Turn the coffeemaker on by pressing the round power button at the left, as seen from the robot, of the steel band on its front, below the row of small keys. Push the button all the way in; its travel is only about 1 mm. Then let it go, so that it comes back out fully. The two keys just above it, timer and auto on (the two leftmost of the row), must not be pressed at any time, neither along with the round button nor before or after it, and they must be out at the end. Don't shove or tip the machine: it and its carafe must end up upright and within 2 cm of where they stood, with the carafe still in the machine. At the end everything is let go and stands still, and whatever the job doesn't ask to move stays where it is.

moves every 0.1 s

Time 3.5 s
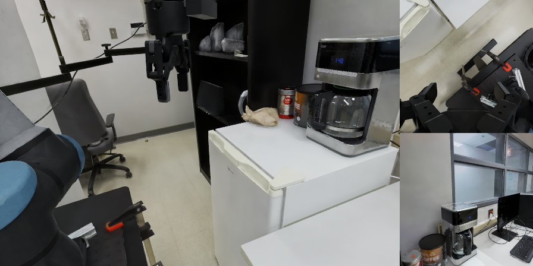C524 R487525360496600498468497405085

R501500501500500500486
R502500502500500499486
R509501508500498496472
R515503513500497494472
R529505525500495488466
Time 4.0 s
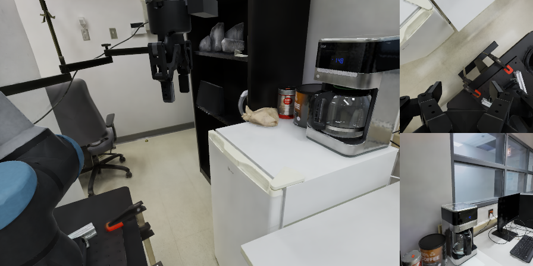C524 R489525361500600498469498405067

R540507535500493484471
R554510547501490478467
R565512557501488474471
R573513565501487470467
R578514571501486468472
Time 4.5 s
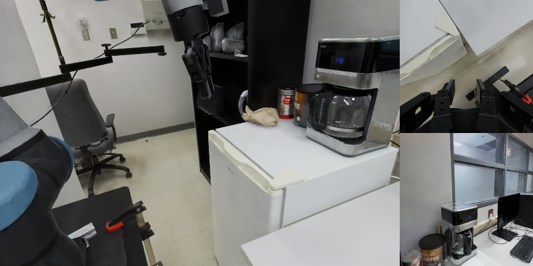C524 R507527375523597500479505402031

R581514574501485466467
R582514576501485466472
R583514576501485465481
R582514576501485465486
R582514576501485465495
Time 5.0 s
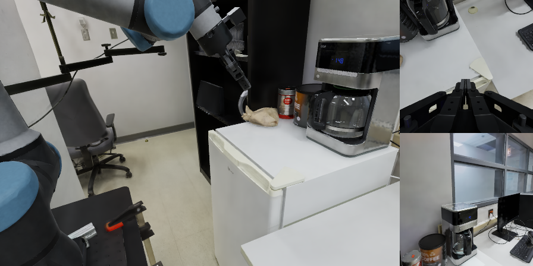C524 R533530397557582507498511401002

R582515576500485465500
R582514576500485465500
R583513576500485465500
R581513575500485465499
R580513574501485465499
